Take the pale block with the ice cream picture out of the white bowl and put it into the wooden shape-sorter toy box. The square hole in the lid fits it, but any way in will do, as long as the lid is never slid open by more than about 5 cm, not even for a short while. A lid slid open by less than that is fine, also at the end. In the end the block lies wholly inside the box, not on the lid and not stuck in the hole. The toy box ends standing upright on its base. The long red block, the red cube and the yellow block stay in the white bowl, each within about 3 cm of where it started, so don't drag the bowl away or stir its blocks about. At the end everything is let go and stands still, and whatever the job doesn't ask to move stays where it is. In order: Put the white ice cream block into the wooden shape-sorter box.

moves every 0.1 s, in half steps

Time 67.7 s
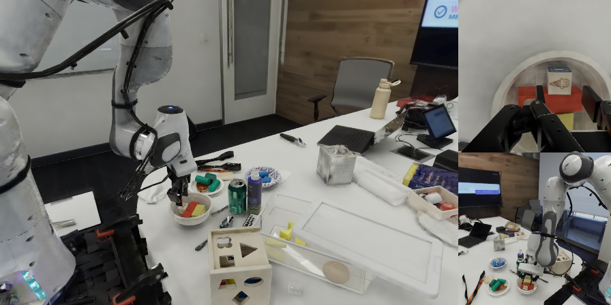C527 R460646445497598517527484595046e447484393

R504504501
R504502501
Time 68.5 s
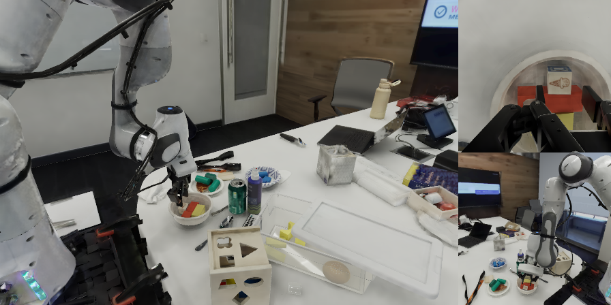C527 R460646445498599517527484595046e446484394

hold
R501504504
R499510506502500500500
R499512506
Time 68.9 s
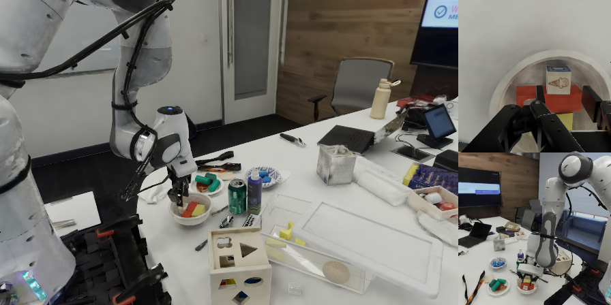C527 R460647446498598517527484595046e447485394

R499518506504500499500
R499520508
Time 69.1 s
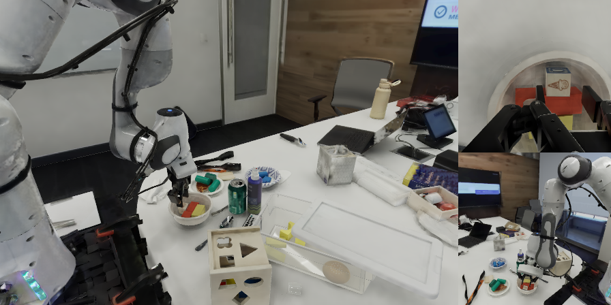C527 R460648446498598518527483595046e447486395

R499518508504500499500
R499520508
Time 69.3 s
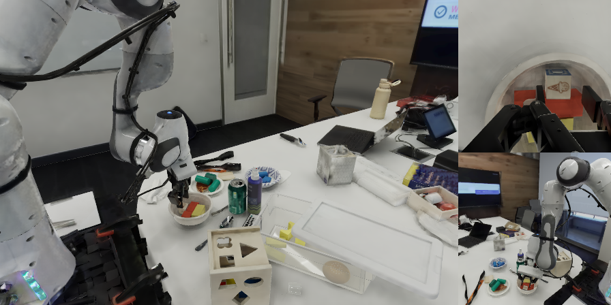C527 R460649447498598519527482595046e448487396

R499520508
R501518506
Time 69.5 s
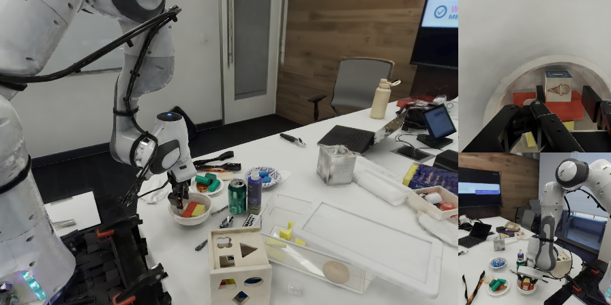C527 R460651447498598519527482594046e448489396

R501518506
R501518506
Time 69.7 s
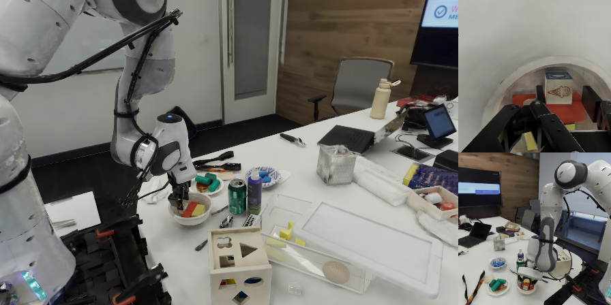C527 R460652447498598520527482594046e448490397

R501518504
R499518504
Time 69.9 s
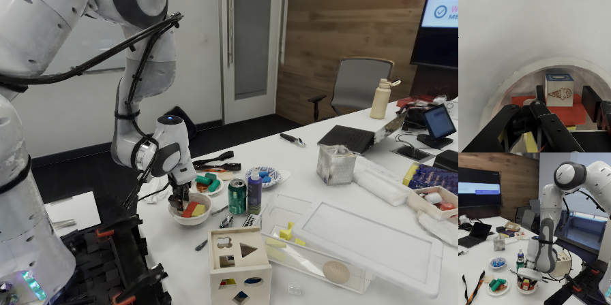C527 R460653448498598520527482594046e449491398

R498520502
R498518502
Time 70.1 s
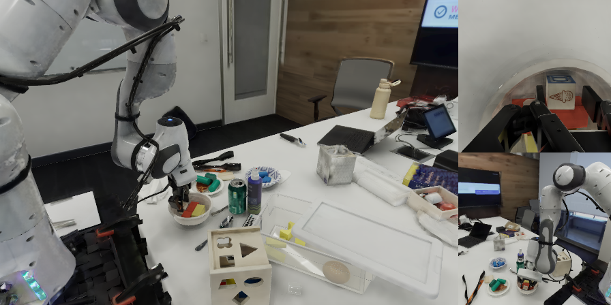C527 R459654448498598520527482595046e449492398

R500516502
R500510502
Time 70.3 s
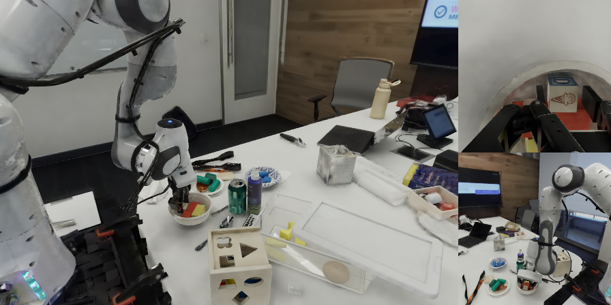C527 R459656448498598520527482595046e449493399

R500504502
hold
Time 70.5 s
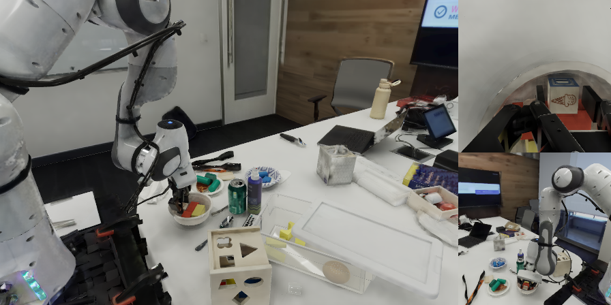C527 R459656448498598520527482594046e449494399

hold
hold
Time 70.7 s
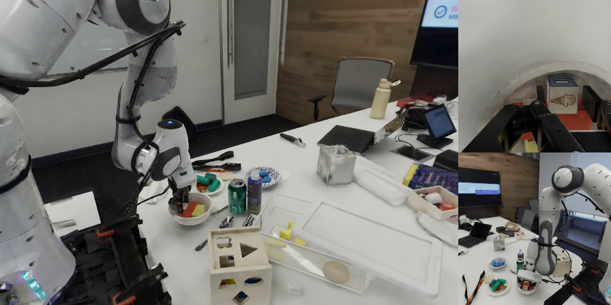C527 R459656448499598520527482594046e449494399

hold
hold
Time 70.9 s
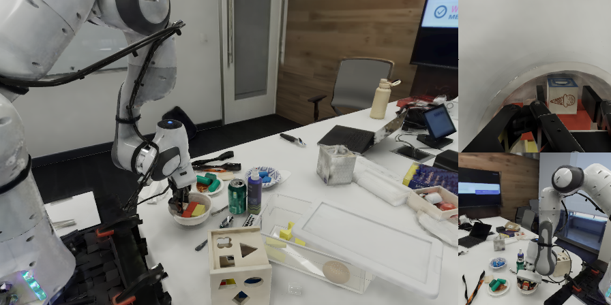C527 R459656448499598520528482594046e449494399

hold
hold
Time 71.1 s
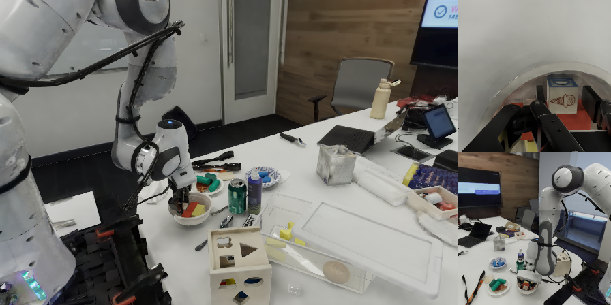C527 R459656448499598520527482594046e449494399

R500500498502500500460
R500500498502500500460
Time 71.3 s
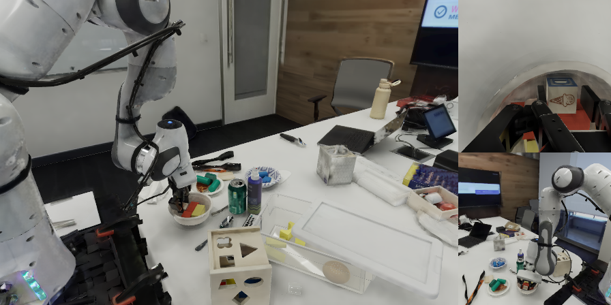C527 R460656448499598520527481594038e449494399

R500500498500500500460
R497500496500500502466
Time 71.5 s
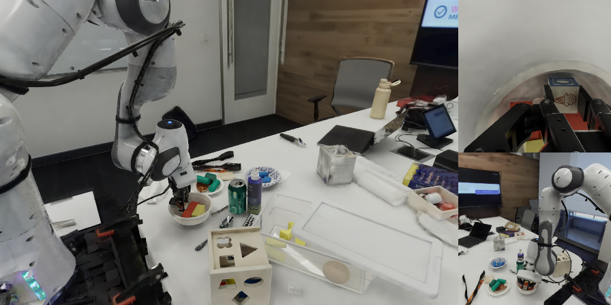C527 R460656448499598520527481594030e449494399

R497500496500500502470
R497500496500500502470
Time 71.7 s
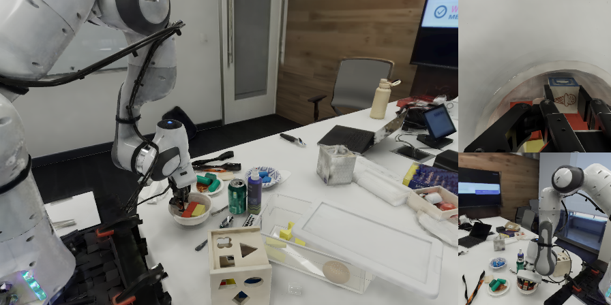C527 R460656448499598520527481594030e449494399

R497500496500500502471
R497500496
hold
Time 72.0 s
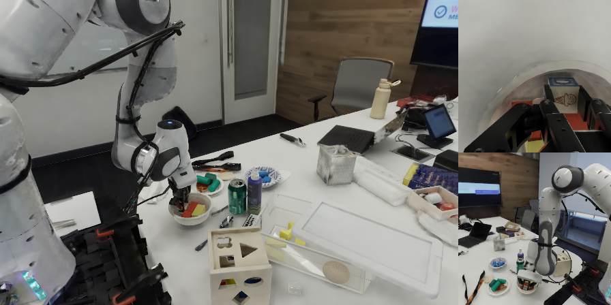C527 R460656448499598520527481594030e449494399

hold
hold
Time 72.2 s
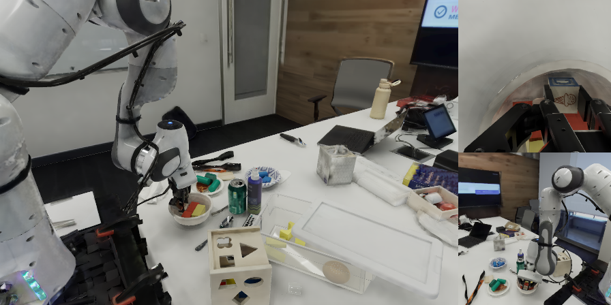C527 R460656447499598520527481594030e450494399

R496492499
R495484495
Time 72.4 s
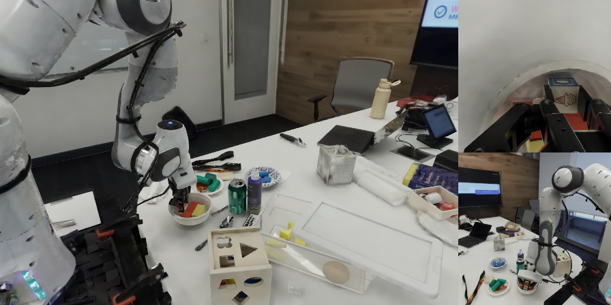C527 R459656447498598520528481594030e450494399

R495470495
R495454495
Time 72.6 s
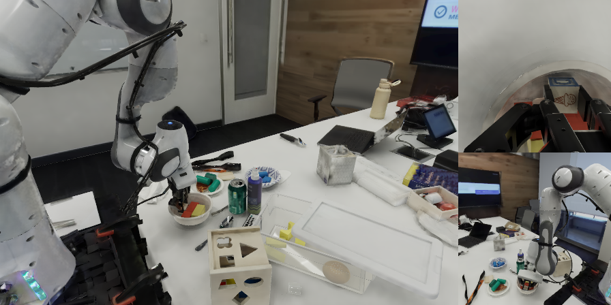C527 R459656447498598520528481594030e450493398

R497422496
R499394496
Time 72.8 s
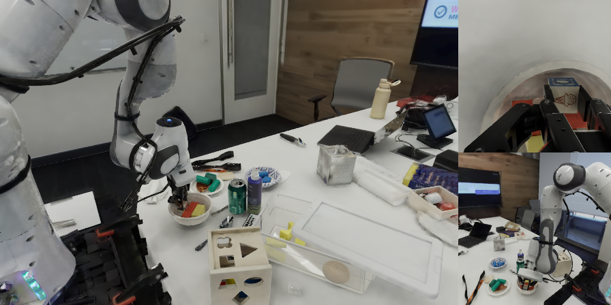C527 R459652448498598522528480594030e449491396

R500360490496496501490
R499336482492492501490
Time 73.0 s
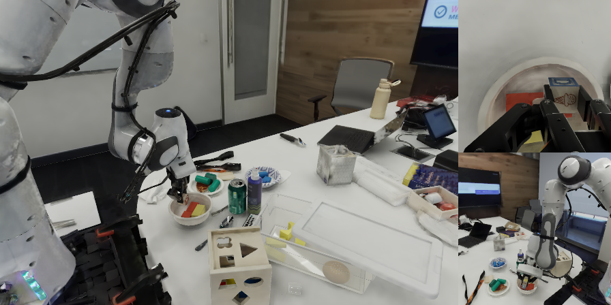C527 R459644449498597523527479594029e448484392

R512330451489486504490
R511370447488488502490
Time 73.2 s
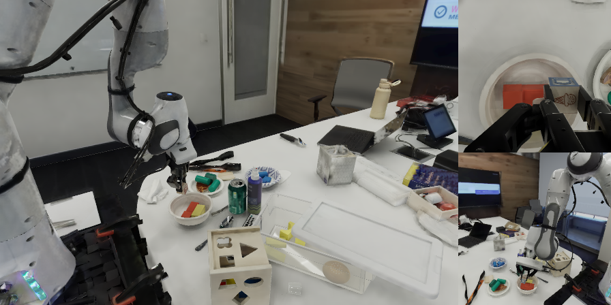C527 R460633449496598522525480595029e446475384

R523380421486486502490
R527414406486486502490
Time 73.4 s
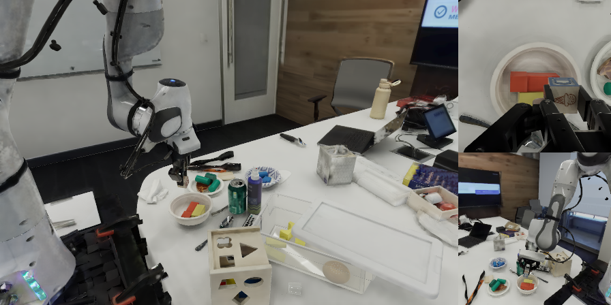C527 R462625444494598520522482596029e444469375

R529434398488486502490
R534450393488486502490
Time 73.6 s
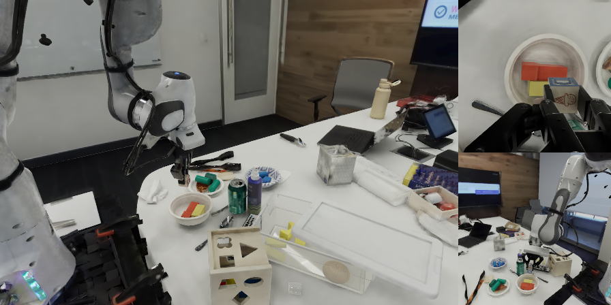C527 R464621438493598518519484597029e443465368

R524464415490490502490
R523474419490490502490
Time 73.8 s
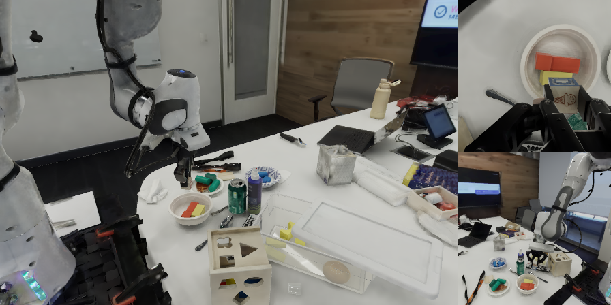C527 R467619431492598516516485598029e443463363

R525480419490490502490
R529482410489490504490
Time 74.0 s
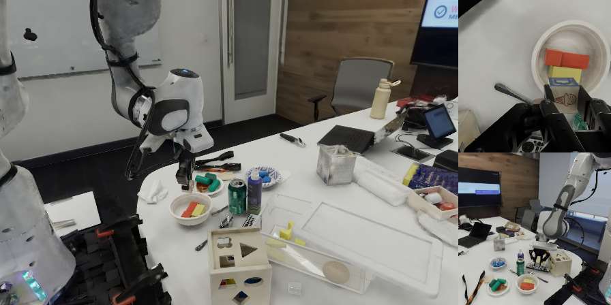C527 R469619426490598515513486598029e443462360

R526484425490492502490
R527484422490492502490
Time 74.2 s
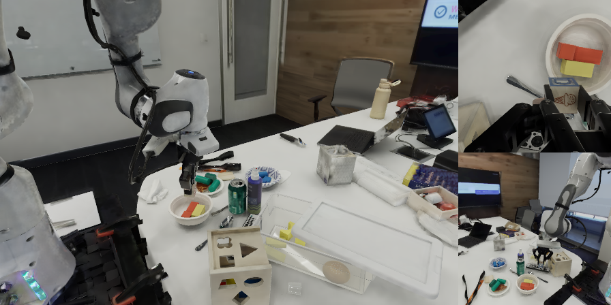C527 R471619420489599513511488599029e442462357

R529484420490490502490
R532484411490488504490
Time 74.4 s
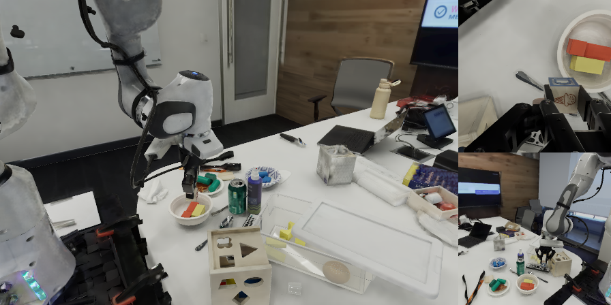C527 R473619414488599512508489599029e442461355

R528484426490492502490
R530484424490492502490
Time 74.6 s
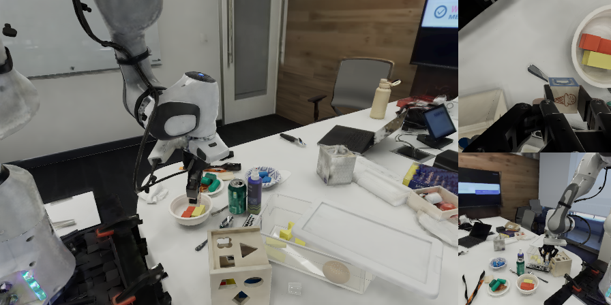C527 R476619409487599511506490599029e442460353

R529486422490490504490
R533486411489490504490
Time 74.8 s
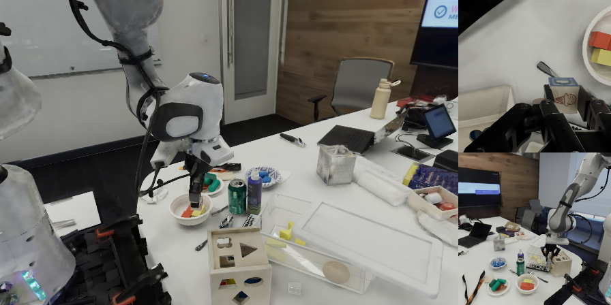C527 R478619404486599509504491600029e441460351

R530486424490492504490
R533486421490492502490
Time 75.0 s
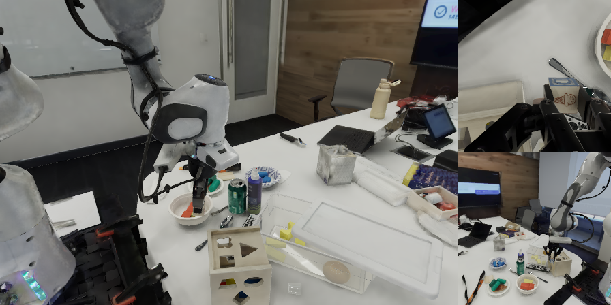C527 R480619398485599508502492600029e441460349

R535486417490490502490
R541486408488488502490
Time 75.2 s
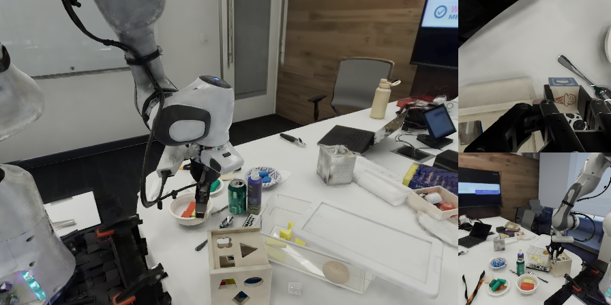C527 R482619393484598507499493600029e441460348

R535484421490490502490
R539486420488490502490
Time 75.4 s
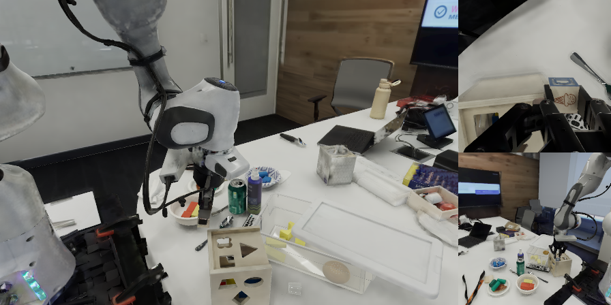C527 R484619387483598505497494600029e441459346

R542486416489488504490
R546486411489488504490
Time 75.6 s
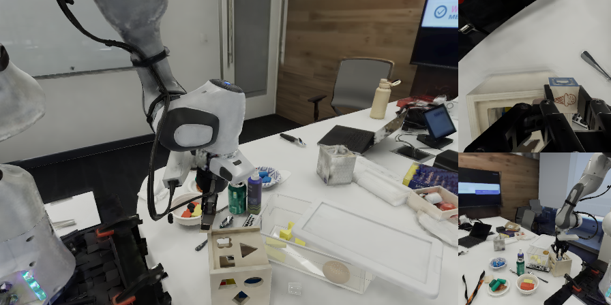C527 R486619382482598503495496600029e441459345

R543486422490490504490
R541494432490492502490
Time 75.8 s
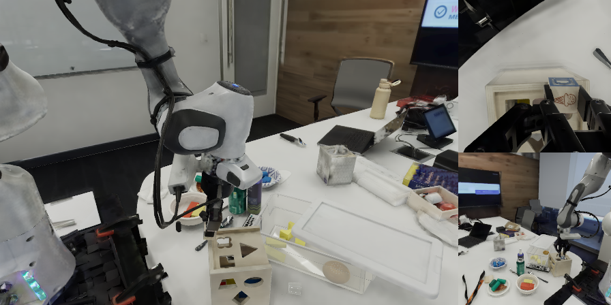C527 R489618376482598502493497600029e441459344

R535500445492494501490
R531506456492496501490
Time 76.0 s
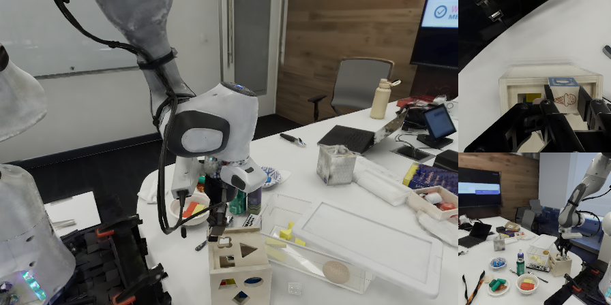C527 R491619372482598501491498600029e441460343

R528510463494498503490
R527512467494498503490
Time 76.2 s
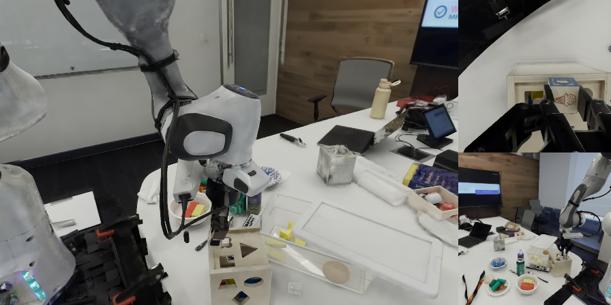C527 R492619370482598500491498600029e442460342

R526510471
R524510476
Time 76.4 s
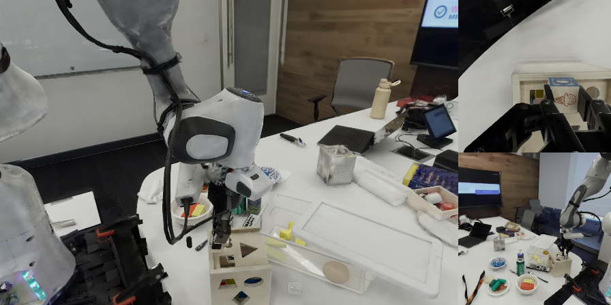C527 R493620368482598500491498600029e443461341

R522508476
R522508476
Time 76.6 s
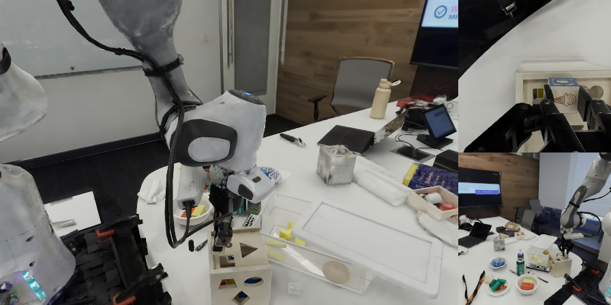C527 R493621367482598500491498600029e444461341

R524506476
R521504480
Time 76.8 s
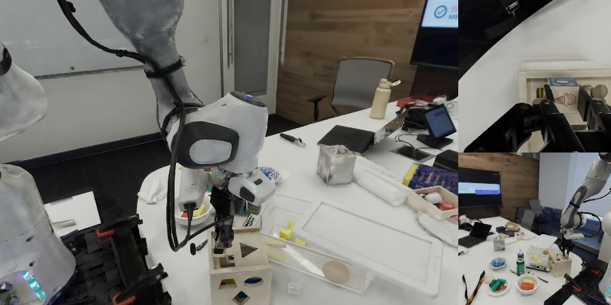C527 R494622366482598500491498600029e445462340

R520502484
R516500487
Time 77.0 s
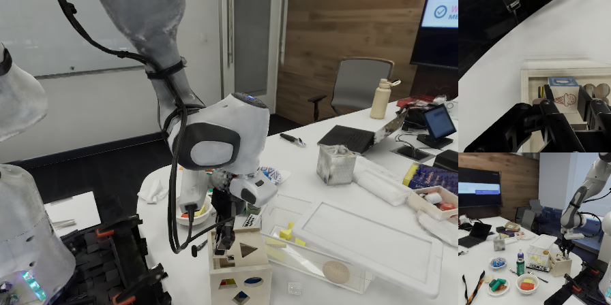C527 R494622366481598500491498600029e446462340

R514500489
R514498489
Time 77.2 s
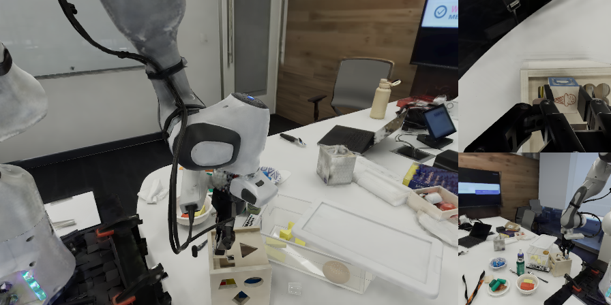C527 R495622366481598500491498600029e446462340

R514498489
R510498490
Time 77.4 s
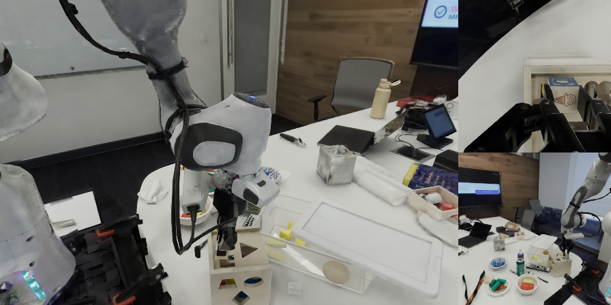C527 R496622365482598499490499600029e446462340

R507500495
hold
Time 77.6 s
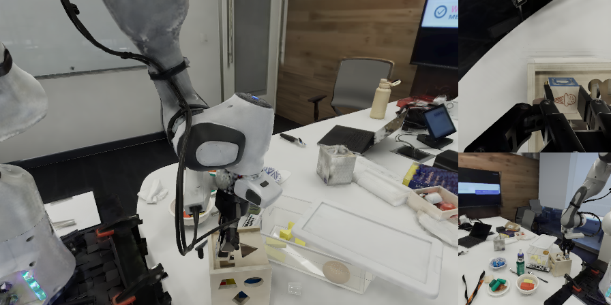C527 R496622364481598499490500599029e446462340

hold
R497500505
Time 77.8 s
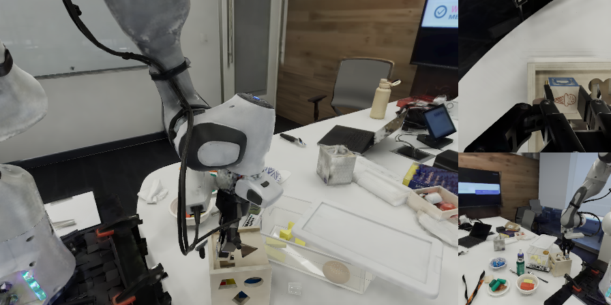C527 R497622364481598498490500599029e447463340

R497498505
hold
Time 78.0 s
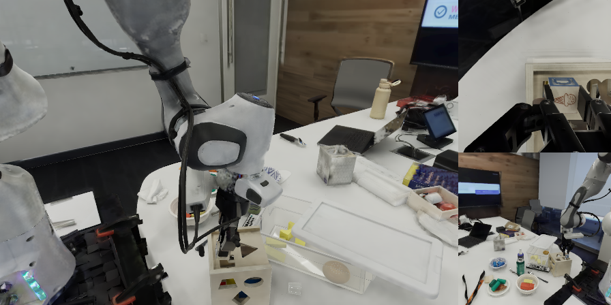C527 R496622365481598498490500600029e447463340

hold
hold
